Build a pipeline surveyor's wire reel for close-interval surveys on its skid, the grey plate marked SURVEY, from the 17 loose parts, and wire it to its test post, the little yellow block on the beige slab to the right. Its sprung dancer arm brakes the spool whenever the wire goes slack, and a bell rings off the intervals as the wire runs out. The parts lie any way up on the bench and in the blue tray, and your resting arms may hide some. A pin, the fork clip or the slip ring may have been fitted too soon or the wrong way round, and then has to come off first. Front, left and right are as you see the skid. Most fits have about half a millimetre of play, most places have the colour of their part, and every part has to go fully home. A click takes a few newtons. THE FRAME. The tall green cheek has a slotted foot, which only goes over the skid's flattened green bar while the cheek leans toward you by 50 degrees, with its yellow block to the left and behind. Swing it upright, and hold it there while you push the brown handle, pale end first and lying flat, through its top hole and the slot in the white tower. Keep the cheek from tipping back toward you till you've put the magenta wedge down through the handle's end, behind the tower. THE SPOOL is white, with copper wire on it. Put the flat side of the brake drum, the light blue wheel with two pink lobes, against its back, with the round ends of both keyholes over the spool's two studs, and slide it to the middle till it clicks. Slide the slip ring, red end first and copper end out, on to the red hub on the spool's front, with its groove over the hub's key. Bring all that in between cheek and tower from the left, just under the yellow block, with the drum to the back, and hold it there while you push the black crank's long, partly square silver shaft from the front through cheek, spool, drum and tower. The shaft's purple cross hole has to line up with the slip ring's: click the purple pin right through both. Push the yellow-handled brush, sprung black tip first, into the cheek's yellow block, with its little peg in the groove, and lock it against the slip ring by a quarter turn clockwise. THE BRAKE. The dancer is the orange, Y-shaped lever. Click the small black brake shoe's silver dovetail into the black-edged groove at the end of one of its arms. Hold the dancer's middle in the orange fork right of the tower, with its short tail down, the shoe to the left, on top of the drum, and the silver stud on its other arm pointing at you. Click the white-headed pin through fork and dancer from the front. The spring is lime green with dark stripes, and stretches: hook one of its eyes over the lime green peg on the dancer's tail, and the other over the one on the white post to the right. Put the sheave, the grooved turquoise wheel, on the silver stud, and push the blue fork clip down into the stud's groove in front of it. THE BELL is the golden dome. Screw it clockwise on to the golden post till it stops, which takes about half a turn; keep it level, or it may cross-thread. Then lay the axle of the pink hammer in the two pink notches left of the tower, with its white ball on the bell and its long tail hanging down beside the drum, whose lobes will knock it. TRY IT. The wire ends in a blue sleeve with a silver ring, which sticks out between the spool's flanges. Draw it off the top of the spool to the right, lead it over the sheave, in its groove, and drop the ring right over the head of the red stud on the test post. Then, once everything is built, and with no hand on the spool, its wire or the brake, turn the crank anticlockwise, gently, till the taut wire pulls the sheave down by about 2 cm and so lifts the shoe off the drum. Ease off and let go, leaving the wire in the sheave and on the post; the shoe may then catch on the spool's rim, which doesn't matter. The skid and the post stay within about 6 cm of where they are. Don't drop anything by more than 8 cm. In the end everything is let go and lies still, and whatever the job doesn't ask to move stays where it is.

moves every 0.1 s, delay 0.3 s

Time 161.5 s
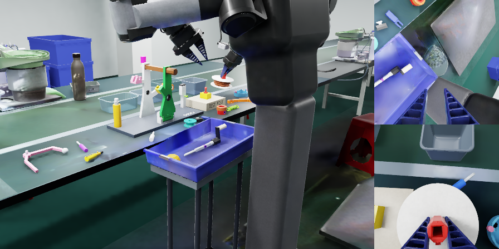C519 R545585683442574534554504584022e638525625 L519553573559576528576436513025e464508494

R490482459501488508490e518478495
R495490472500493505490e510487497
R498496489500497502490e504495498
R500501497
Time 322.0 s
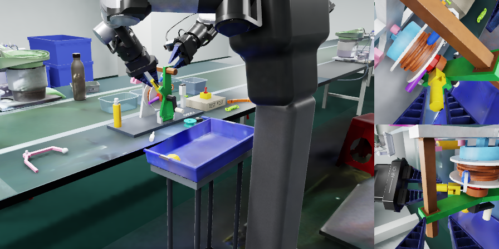C519 R486561597443550435533586538032e586526629 L473576581542577549590457490025e463497491

L498495497
L495490494
L493487494
L494487495
L496491496
L498495499
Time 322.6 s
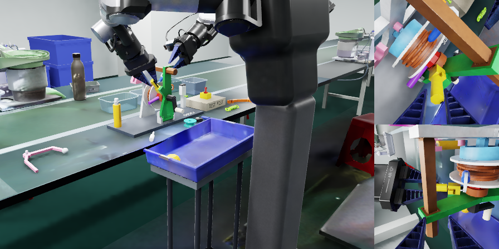C519 R486561597443550435533586538032e586526629 L471574579542577548590457490025e463496490

L501497501
L501497501
L501498501
hold
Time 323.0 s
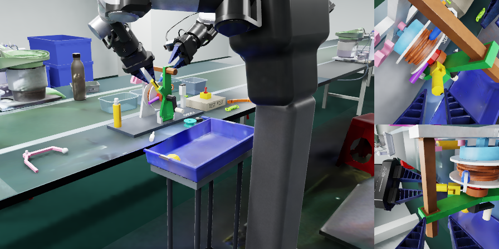C519 R486561597443550435533586538032e586526629 L470571578542577549590457490025e463495489

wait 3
R502502501501499501500e501500500
R506507502504497502500e504500502
R512514503508494504500e507499503
R518521504512490505500e510498504
R523527505514487506500e512497505
R528530505516485507500e515496506
